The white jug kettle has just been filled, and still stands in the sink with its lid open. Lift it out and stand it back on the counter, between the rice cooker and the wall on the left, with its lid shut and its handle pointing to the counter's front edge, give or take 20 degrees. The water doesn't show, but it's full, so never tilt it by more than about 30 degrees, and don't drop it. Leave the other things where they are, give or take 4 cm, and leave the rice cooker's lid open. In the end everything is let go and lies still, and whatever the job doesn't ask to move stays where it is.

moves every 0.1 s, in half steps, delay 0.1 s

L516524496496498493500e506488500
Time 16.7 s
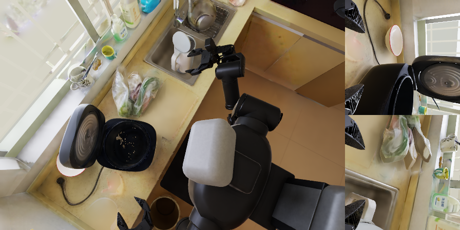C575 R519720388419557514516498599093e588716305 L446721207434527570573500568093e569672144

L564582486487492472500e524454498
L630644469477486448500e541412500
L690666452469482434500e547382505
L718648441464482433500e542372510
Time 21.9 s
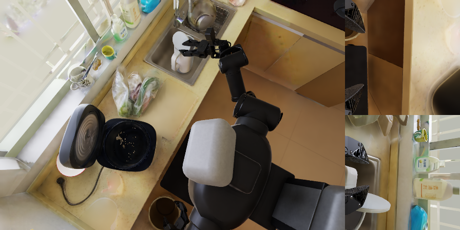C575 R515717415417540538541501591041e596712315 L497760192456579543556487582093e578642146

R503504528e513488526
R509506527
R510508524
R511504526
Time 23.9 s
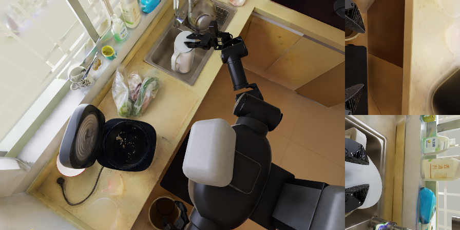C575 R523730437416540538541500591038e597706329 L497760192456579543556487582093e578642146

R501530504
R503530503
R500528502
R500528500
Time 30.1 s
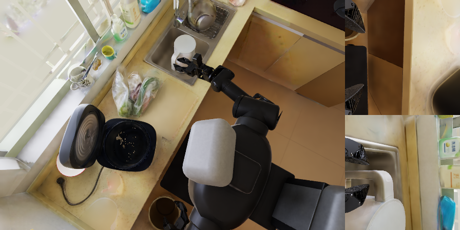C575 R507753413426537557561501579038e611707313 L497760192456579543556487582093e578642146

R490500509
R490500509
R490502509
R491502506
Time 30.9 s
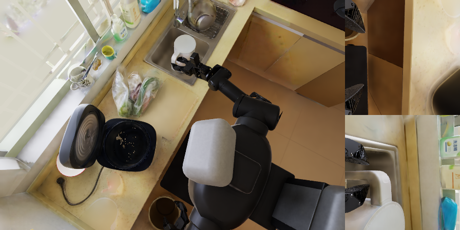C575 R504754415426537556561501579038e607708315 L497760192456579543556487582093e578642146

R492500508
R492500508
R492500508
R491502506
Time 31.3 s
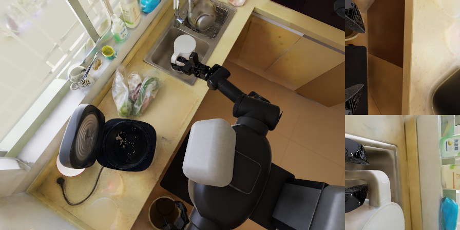C575 R503755416426537557561501579038e606708316 L497760192456579543556487582093e578642146

R495500503500498500462
R497498503500498500462
R499496502500500500472
R498496500500500500481
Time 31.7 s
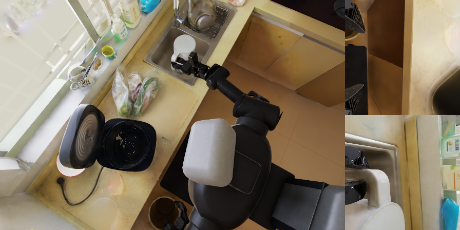C575 R502755417426538556561501579019e605708317 L497760192456579543556487582093e578642146

R498498500502500500481
R498498500502500500481
hold
hold
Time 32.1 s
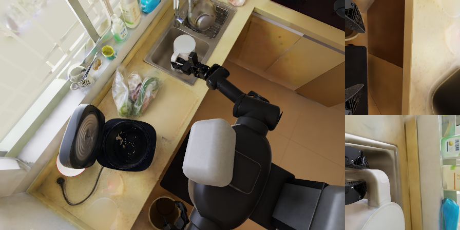C575 R502755417426538556561501579019e605708317 L497760192456579543556487582093e578642146

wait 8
R500488502
R500476502504500499490
R500466502506500499490
R500458506508500500490
R500452508509498502490
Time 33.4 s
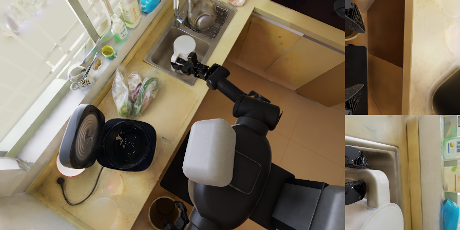C575 R502754416427539556561499579020e606708317 L497760192456579543556487582093e578642146

R502452508506498500490
R504452507506498500490
R503450505507498502490
R504452501505498503490
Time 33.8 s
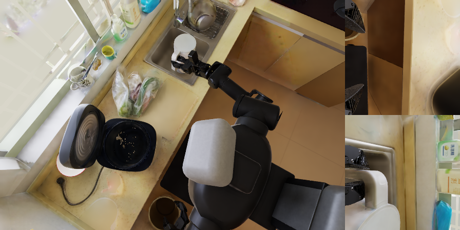C575 R502748415427539556559496580021e609706317 L497760192456579543556487582093e578642146

R506456500
R506454500505498503490
R506452500505496503490
R506452500505496503490
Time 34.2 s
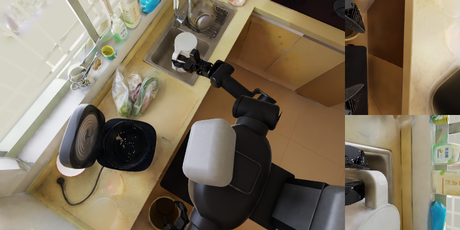C575 R504743413426539555558496581021e612705317 L497760192456579543556487582093e578642146

R504454501505498503490
R504454501505498503490
R506454499503496503490
R506452500503496503490
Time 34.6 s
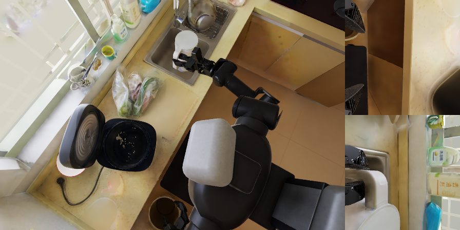C575 R505738412424538553556496583021e615703317 L497760192456579543556487582093e578642146

R506454500505498503490
R503464503505498503490
R500474506
R500482506
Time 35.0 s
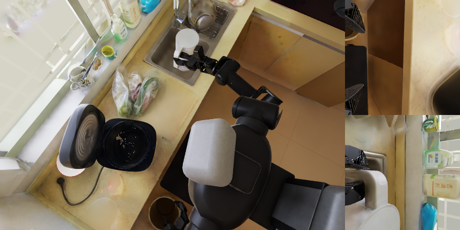C575 R506734410423538552554496584021e617702317 L497760192456579543556487582093e578642146

R500482506
R498482507
R498480509
R498482507
R497486505
R498494500
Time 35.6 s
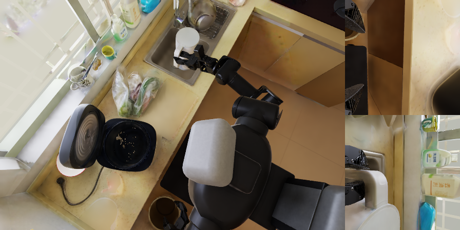C575 R506732411423537552554496584021e617702317 L497760192456579543556487582093e578642146

hold
hold
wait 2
R498492499500498502490e502498501
R493474496501490504490e507490511
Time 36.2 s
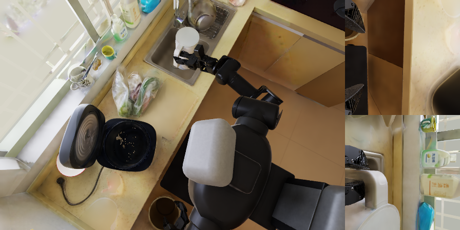C575 R506732411423536552554496584021e617701318 L497760192456579543556487582093e578642146

R486446487503480503490e517476525
R482418478505472505490e524464539
R474394461506462507490e527452549
R468378438506450507490e527440557
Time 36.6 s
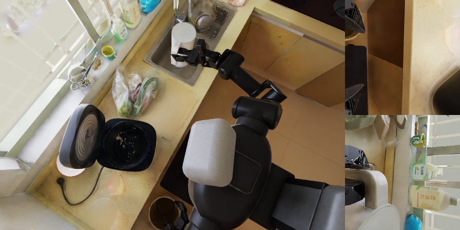C575 R502719407413532538539496592021e620696323 L497760192456579543556487582093e578642146

R463364412505442505490e524430564
R465356385507436504490e519420567
R474358354507428502490e513414567
R488370328506422499490e504410567
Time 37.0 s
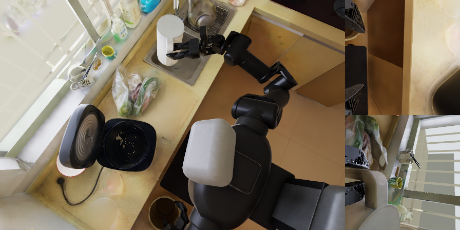C575 R494691385404528497495494600021e624682336 L497760192456579543556487582093e578642146

R503380314505420497490e495408563
R524394308502420493490e486410559
R543410312501420489490e478414553
R560426328501424487490e472420546
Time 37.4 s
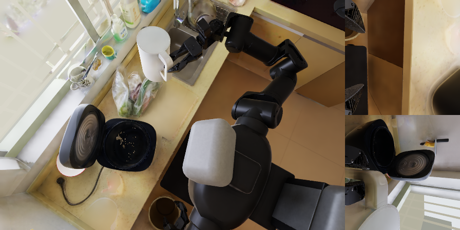C575 R496666344423531444439492579021e623664349 L497760192456579543556487582093e578642146

R570438350501430487490e470430538
R573450379499440488490e470442530
R566460409497452488490e473454523
R551470440498464490490e479468516
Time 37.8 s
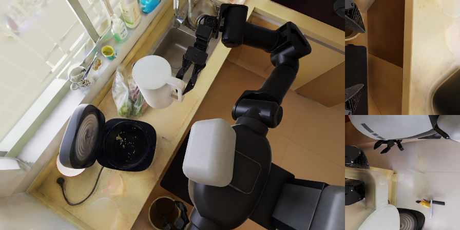C575 R511654313463538415408498539021e617650357 L497760192456579543556487582093e578642146

R528482470497480495490e486482510
R509490494495496497490e497494503
R499494504
R497496505
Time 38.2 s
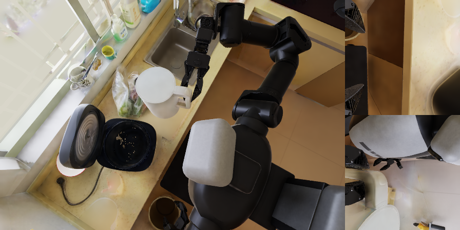C575 R517652307476539411403501526021e614646359 L497760192456579543556487582093e578642146

R498498507
R498498507
R498496507
R498496507
R499498504
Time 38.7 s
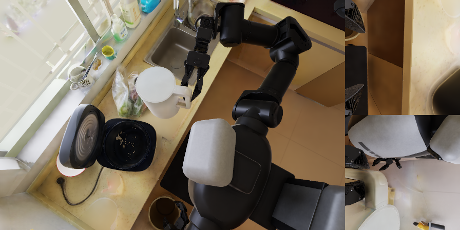C575 R517651307476538411404502527021e615646359 L497760192456579543556487582093e578642146

hold
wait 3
R497500497500498502490e497496503
R487496491e487488507
R474490480505496503490e475474515
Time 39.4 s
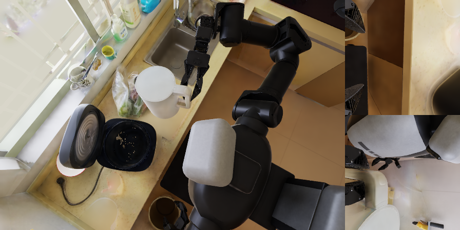C575 R516651307475537410404502527021e614645359 L497760192456579543556487582093e578642146

R463484468505494505490e462460520
R454480456506492507490e450450523
R447478443506490507490e437442522
R441478430504488507490e425434521
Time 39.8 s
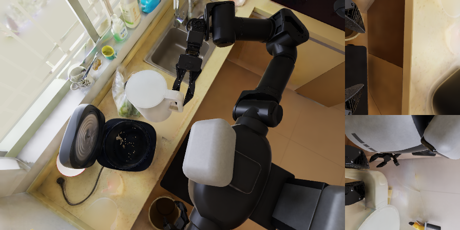C575 R508648300477539411403498524021e606637362 L497760192456579543556487582093e578642146

R436476419504488507490e415428515
R433478407503490505490e405424507
R432482393501490506490e396424497
R437486382500490506490e389426487
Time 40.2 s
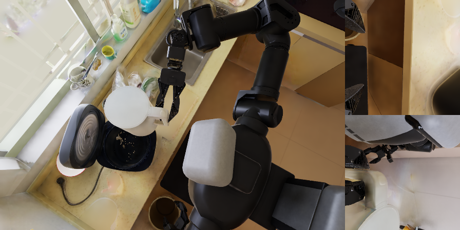C575 R494643282482539410402493517021e588623365 L497760192456579543556487582093e578642146

R439494373499490502490e386428475
R446500367498492500490e382434464
R451508364498494500490e385442453
R458512364498496499490e389448443
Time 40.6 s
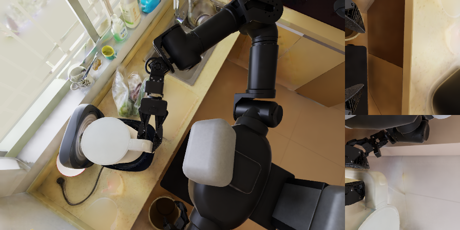C575 R481641256485536408401492512021e565609359 L497760192456579543556487582093e578642146

R464520365497496497490e393456436
R472526371497498497490e402464430
R480530379497500497490e414472429
R485532390497502497490e425480430
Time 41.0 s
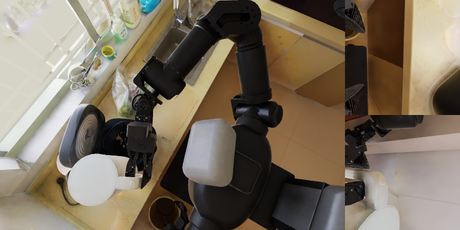C575 R474645229487534407401495512021e544601347 L497760192456579543556487582093e578642146

R490532403e434486434
R494532419500500498490e446492439
R496526433499502496490e459496451
R496518451e470498464
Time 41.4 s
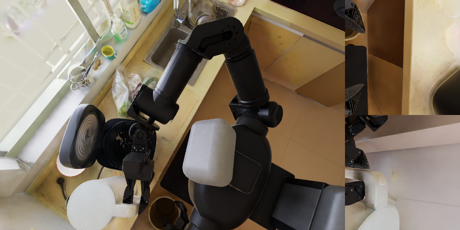C575 R472652210486534407401499514021e532598334 L497760192456579543556487582093e578642146

R499508471e484498479
R497498488e494500491
R498496499
R498494499
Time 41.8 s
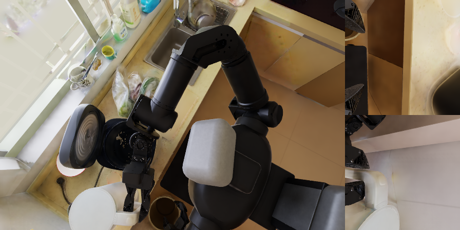C575 R472655206486534407401500514021e528598330 L497760192456579543556487582093e578642146

R498494499
R498494499
R498494499
R500494498
R500496498
hold
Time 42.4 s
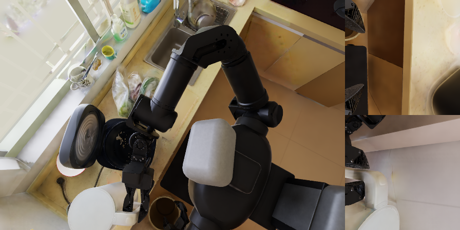C575 R472655206486534407401499514021e528598330 L497760192456579543556487582093e578642146

hold
hold
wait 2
R500506500e496504501
R493522496502502500490e484522504
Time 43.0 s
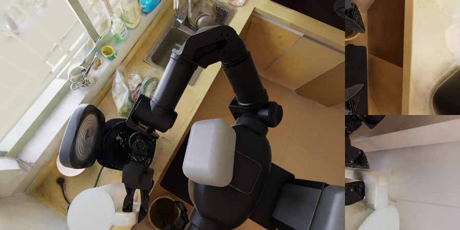C575 R472654205486533407401499514021e528599330 L497760192456579543556487582093e578642146

R483544492e469544508
R476566487503502497490e455568509
R471580483503504497490e449590509
R464588478502508500490e448608507
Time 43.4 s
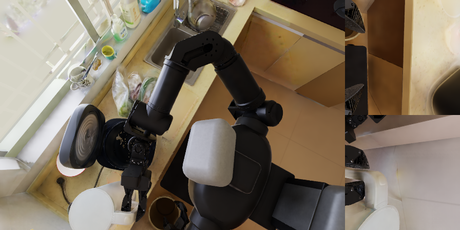C575 R468664204484536408401498516021e522609331 L497760192456579543556487582093e578642146

R458590473499510502490e453622502
R456594472499514502490e460634496
R454596472498518500490e468638489
R454590472498518500490e481634482
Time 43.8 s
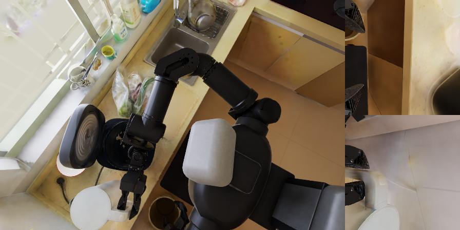C575 R457684200474537411403495526021e513632331 L497760192456579543556487582093e578642146

R455584476498518500490e490626478
R460574481498520500490e500612475
R469562485500518500490e504592476
R482546484500512500490e507570478
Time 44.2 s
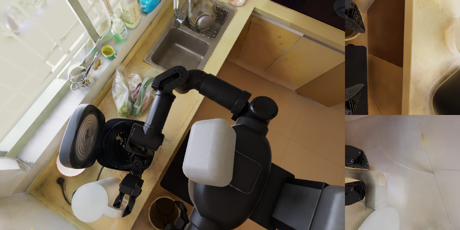C575 R446701198461537416409494540021e511655327 L497760192456579543556487582093e578642146

R492522485498506500490e504542484
R503504489e502516491
R508496490
R508494490
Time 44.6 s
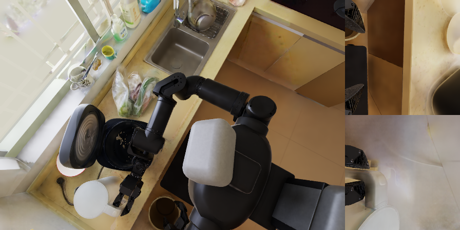C575 R444707197456537418411495545021e512664325 L497760192456579543556487582093e578642146

R508494490
R508494490
R510494489
R508496492
R503498497
hold
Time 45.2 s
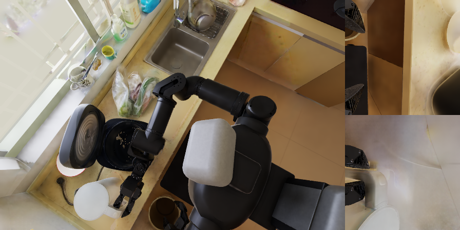C575 R445706196457536417410494544021e512664325 L497760192456579543556487582093e578642146

hold
R500506500
R500512500
R502514500
R504516499
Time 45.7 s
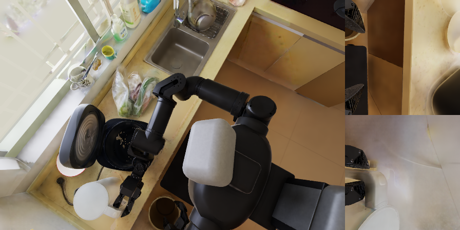C575 R444707196457536418411493544021e512665325 L497760192456579543556487582093e578642146

R504516499
R502516500e508522498
R504514499e508524498
R502510500500502500490
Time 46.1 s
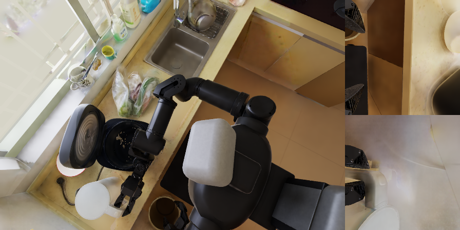C575 R445709196457537417410493544021e513667324 L497760192456579543556487582093e578642146

R499508502
R500512502
R502514501
R500512502
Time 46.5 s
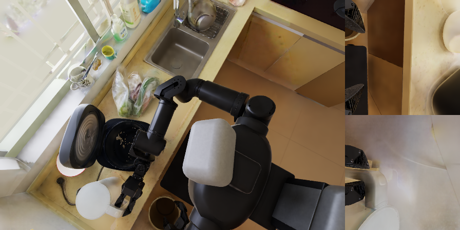C575 R445711196456536418411492544021e514669324 L497760192456579543556487582093e578642146

R500512502e508520498
R502512500e510522498
R502512500
R500512502
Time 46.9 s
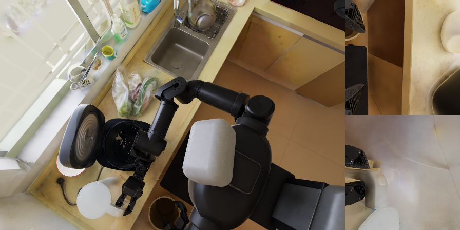C575 R445712196456536418411492544021e514671323 L497760192456579543556487582093e578642146

R500512502
R502512501
R504512501
R504512501502498500515
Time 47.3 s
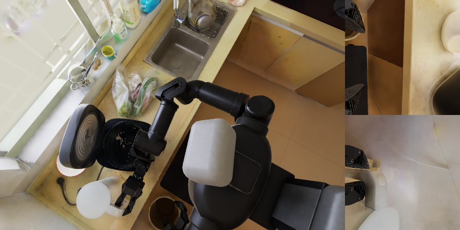C575 R444712196456536418411492545021e515672323 L497760192456579543556487582093e578642146

R504512501502498500515
R505512503501500498513
R505512503501500498505
R505512503
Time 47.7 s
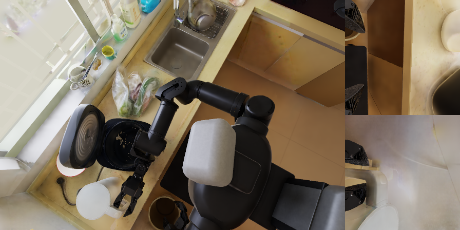C575 R444712196456535417411492544034e515672323 L497760192456579543556487582093e578642146

R503510503
R502508501
R500506502
R500504502
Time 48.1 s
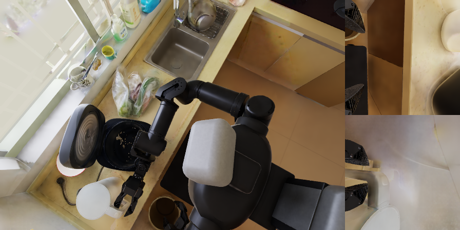C575 R445713196456536418411492544034e515672323 L497760192456579543556487582093e578642146

hold
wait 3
R504496509
R509492518
R510488522
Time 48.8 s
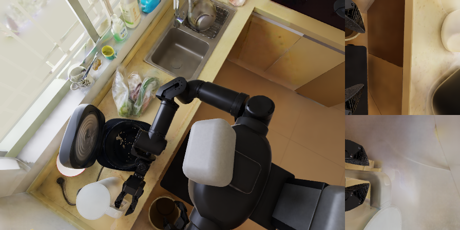C575 R445713197456536418411492544034e515672325 L497760192456579543556487582093e578642146

R510486522
R510484522
R508484523
R508484523
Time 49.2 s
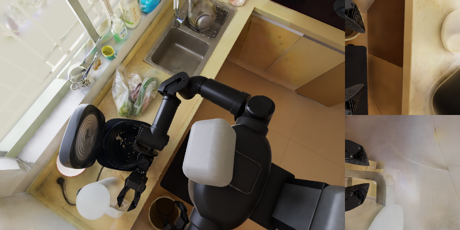C575 R448712201457536418410492544034e518671329 L497760192456579543556487582093e578642146

R508482523e516502521
R507480521502504500507e513500519
R508476516501506498507
R509472512501508496513
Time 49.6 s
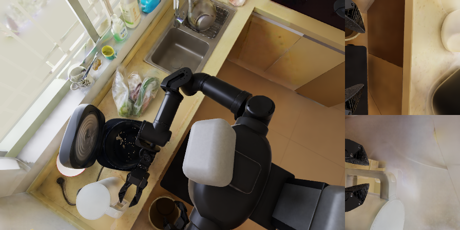C575 R450709206455538419411493545037e520670334 L497760192456579543556487582093e578642146

R503468514503510497510
R505466511503510497515
R505466511503510495511
R505468511503510495516
